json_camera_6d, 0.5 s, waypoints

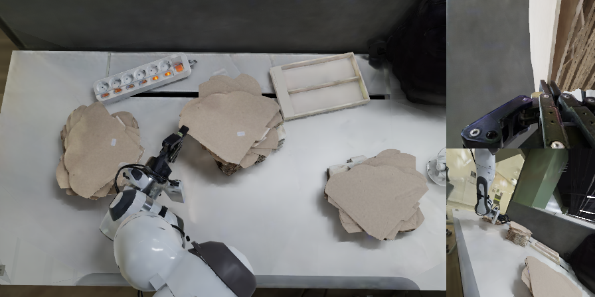R -110 -49 1126, 50 -79 34, -5 37 93, 5. Camera 1193, 0 -30 -95
{"arm": {"position": [-0.110, -0.049, 1.126], "rotation": [0.863, 0.482, -0.150, -0.047, 0.371, 0.927], "gripper": 0.005}}

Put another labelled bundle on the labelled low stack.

{"arm": {"position": [-0.112, -0.056, 1.088], "rotation": [0.863, 0.482, -0.152, -0.044, 0.372, 0.927], "gripper": 0.000}}
